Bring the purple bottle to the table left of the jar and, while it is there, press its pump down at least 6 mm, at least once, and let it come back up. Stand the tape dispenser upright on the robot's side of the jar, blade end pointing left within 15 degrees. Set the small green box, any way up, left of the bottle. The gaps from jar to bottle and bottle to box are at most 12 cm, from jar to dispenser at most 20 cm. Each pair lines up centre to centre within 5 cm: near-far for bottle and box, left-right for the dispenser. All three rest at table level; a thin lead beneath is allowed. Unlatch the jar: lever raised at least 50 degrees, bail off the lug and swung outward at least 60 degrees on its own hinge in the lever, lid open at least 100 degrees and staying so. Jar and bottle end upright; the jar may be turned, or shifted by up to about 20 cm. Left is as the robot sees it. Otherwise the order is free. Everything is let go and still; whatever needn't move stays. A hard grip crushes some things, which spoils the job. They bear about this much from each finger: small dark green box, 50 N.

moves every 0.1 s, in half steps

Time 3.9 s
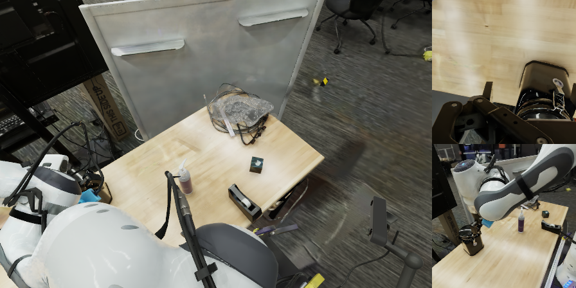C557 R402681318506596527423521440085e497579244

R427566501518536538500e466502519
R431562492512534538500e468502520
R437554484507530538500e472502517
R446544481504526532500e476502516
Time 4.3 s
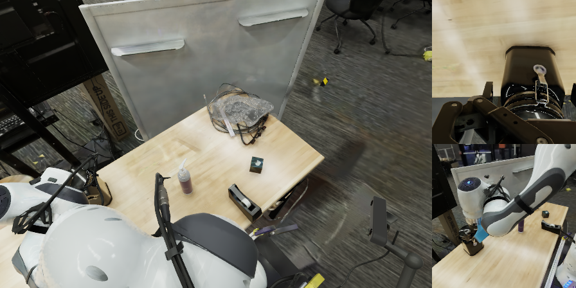C557 R391691316492594532412508454085e493580247

R457534484502522527500e481502512
R471522488501516518500e488502508
R484510496502510512500e493500504
R492504502502506508500
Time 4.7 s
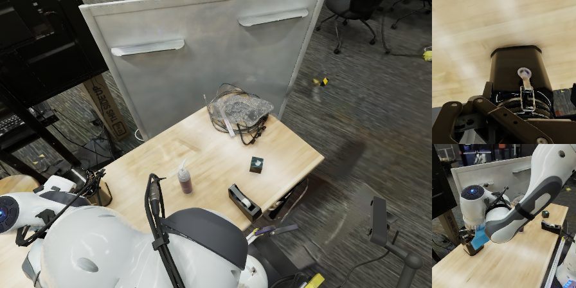C557 R387695313486594532408500460085e491580249

R497500505
R497500505
R499500504
R499500504
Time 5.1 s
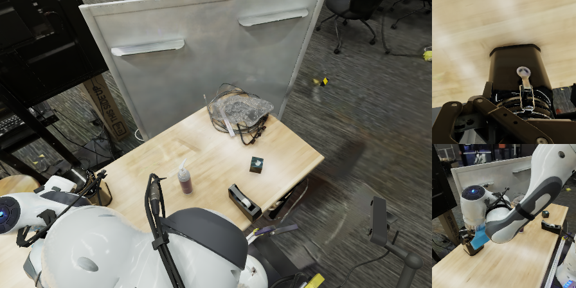C557 R387694314485593533408499461085e491580249

hold
hold
hold
hold
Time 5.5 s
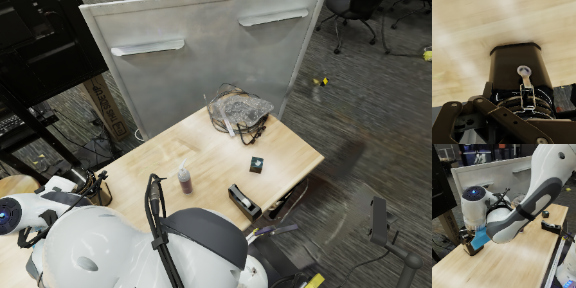C557 R387695314485593533408499462085e491580249

hold
R497520509500500500460
R491544519500500500460
R487564525499500498460
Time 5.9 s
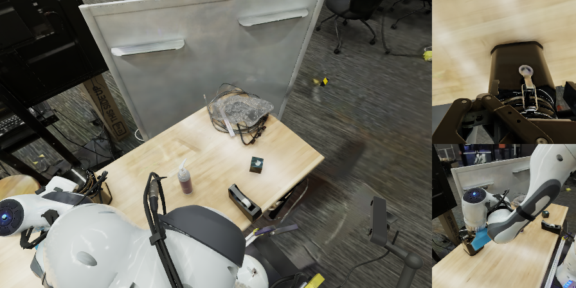C557 R387697315485592535408499462068e490580251

R483572526498502499470
R480568523496502499479
R477552520496502501488
R476540518
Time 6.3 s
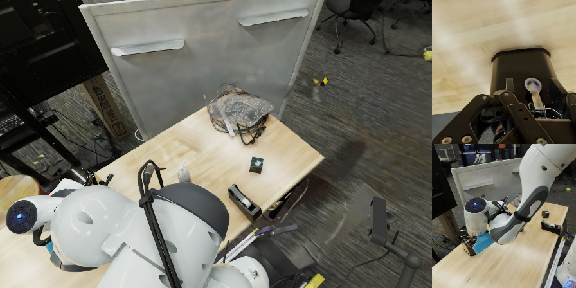C557 R386706318486593535407500462042e485582258

R478530517
R480524517
R484520515
R484518517
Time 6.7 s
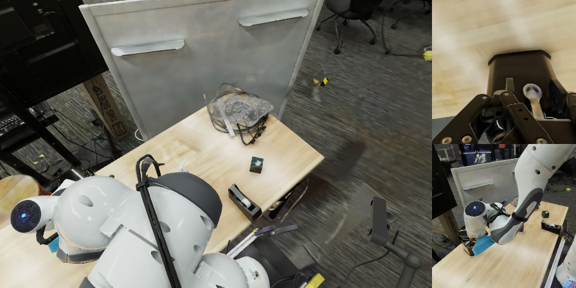C557 R385711319485593534407499462042e482583264

R486518517
R487518519
R488514516
R490510516
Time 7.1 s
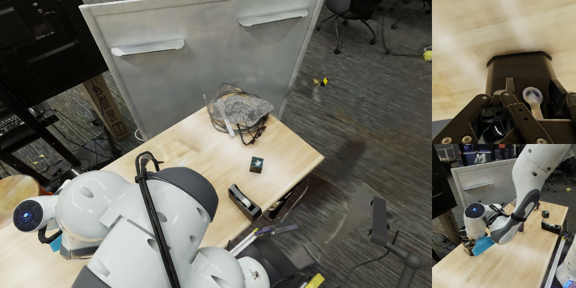C557 R384713320485593534407499462042e481584266

R491504513
R493502512
R493500511
R495500510
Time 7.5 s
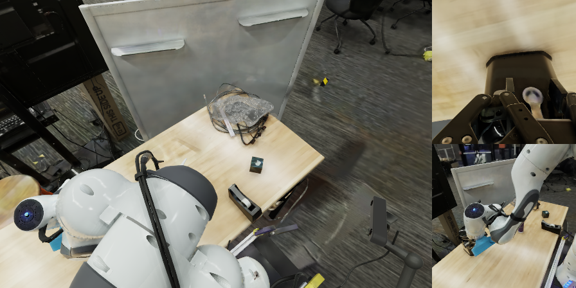C557 R384713321485593534407499463042e480584267

R494500508
R495502506
hold
hold
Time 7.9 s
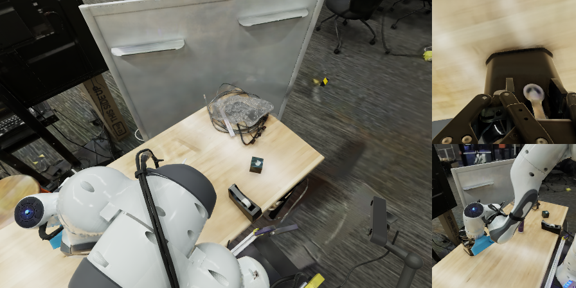C557 R383713322485593534407499463042e480585268

hold
hold
hold
hold
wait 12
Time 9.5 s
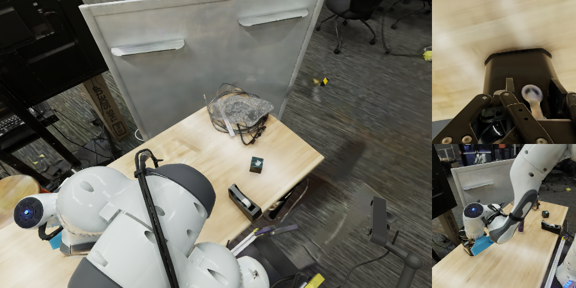C557 R383714321485593534407499463042e480585268

R502498499499500498460
R502498499500500500460
R502498499500500500461
R502498499500500500470
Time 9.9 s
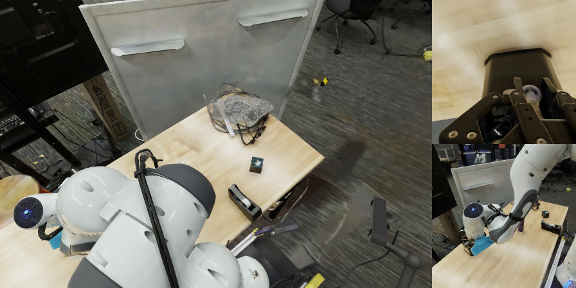C557 R383714322485593534407499463024e480585268

R502498499500500500476
R502498499500500500476
R502498499500500500476
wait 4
R503498497495500497490
R505498494491500497490
R505498490488500493490
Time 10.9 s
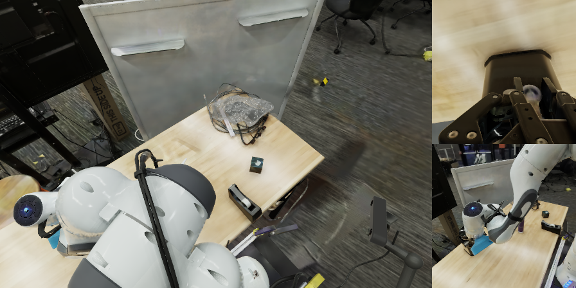C557 R383714321486594531407499463024e480585268

R505498488486502494490
R504498486486502494490
R504498484483500493490
R504498480481500493490
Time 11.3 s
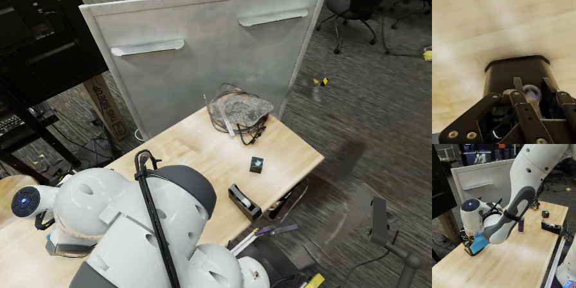C557 R384713319489596525407499463024e480584267

R506498477481500491490
R506496471481498491490
R507496467479498492490
R509496460476498490490
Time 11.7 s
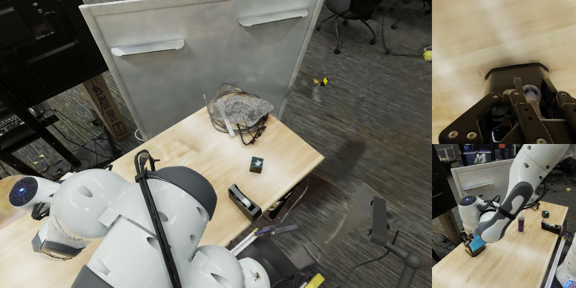C557 R386713315494599514407499464024e481584267

R509494455476498490490
R512494450474498489490
R514492443471498488490
R516490437467498487490
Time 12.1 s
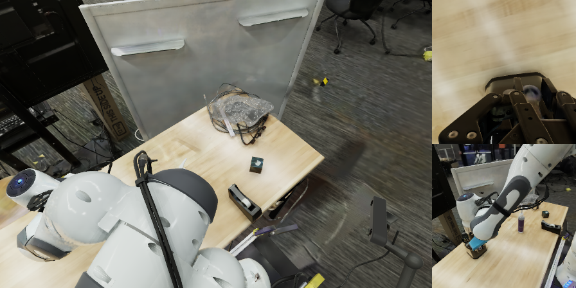C557 R389712308499600501407500464024e481584265

R518490430462498486490
R518488430461498487490
R516488435463500488490
R510488445467500489490
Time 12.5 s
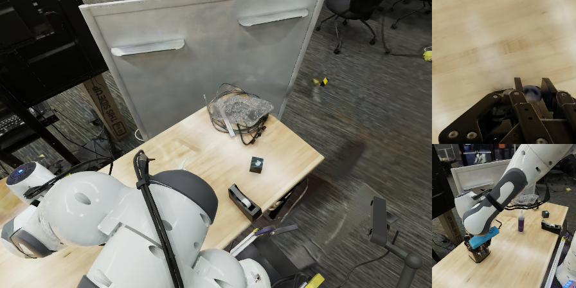C557 R394711298507598483407500464024e481583265

R504490463477500492490
R500490471477500492490
R494490475477500494490
R491490478477500494490
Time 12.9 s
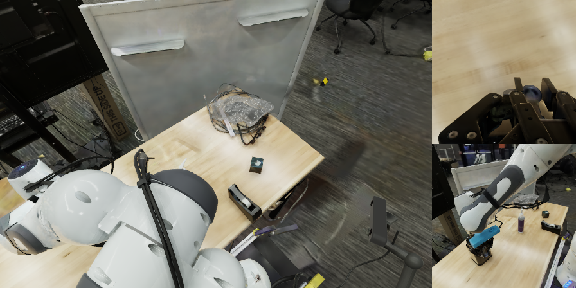C557 R396710294511596475407501463024e481584265

R490490480477500494490
R488490483477500494490
R486492488482500497490
R484488488477502494490
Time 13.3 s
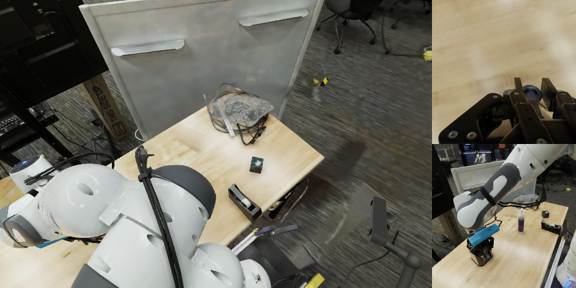C557 R398709291514593467407501463024e480584267

R485486486470502492490
R484488490475502493490
R480492498482502497490
R480494502489502499490
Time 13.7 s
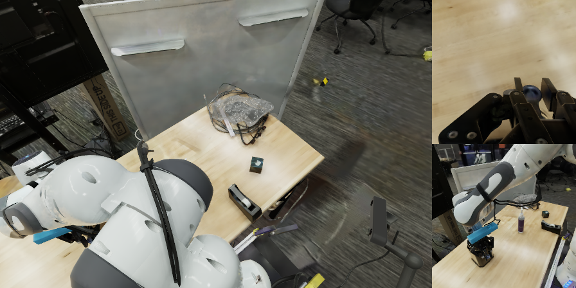C557 R399708289518589458407501463024e479586271

R478496504492502502490
R478496504494502502490
R478498504
R478498504
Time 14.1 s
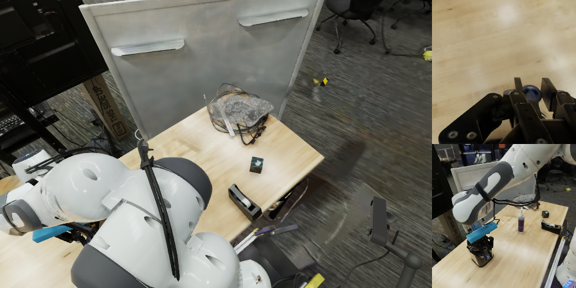C557 R398708289518588456407501463024e479586272

R482500503
R489500503
R494500502
hold
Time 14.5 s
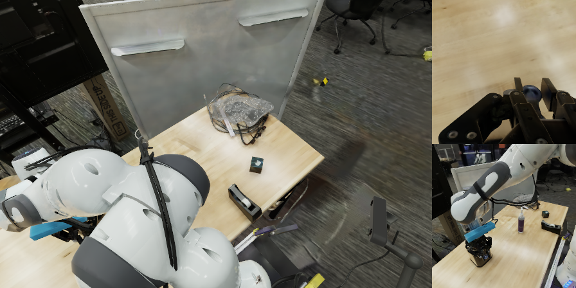C557 R396708289517587455407499464024e478587274

hold
R504502501
R504502501
R504502501
R504502501
R504502501
R504502501
R504502501
R504502501
R504502501
R504502501
R504500501
R504500501
R502500501
R502500501502500499514
R502500501502500499514
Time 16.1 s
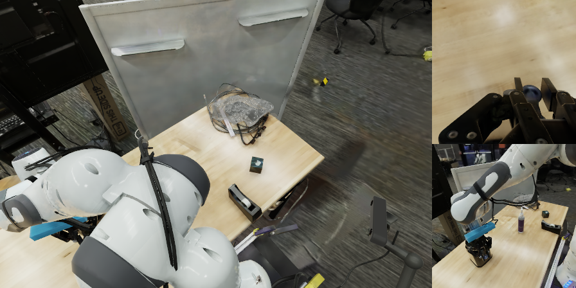C557 R395708289517588455407499464028e478587274

R503500503502500499514
R502502501502500499507
R504504499
R503506497
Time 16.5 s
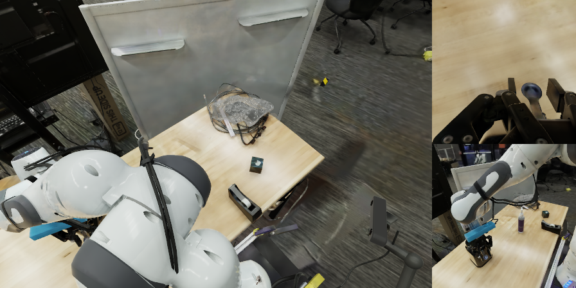C557 R396707289517588455407500464038e478587274

R501504498
hold
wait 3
R495492510509498503500
R489484520519498507500
